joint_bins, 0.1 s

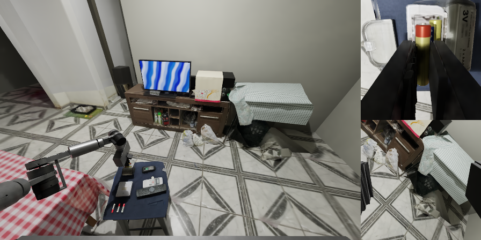R joints 156 12 -52 -108 107 128 8, 350 -514 763, 88 1 -47, 31 -77 57, 72. L joints 42 73 -44 -53 -51 73 47, 599 379 82, 7 4 -100, -100 -3 -8, 9. Base. Camera 80 1 822, 81 1 -58, 0 -100 -1

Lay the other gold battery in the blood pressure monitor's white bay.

128 128 128 128 128 128 128 254 128 128 128 128 128 128 127 14 128 128 128
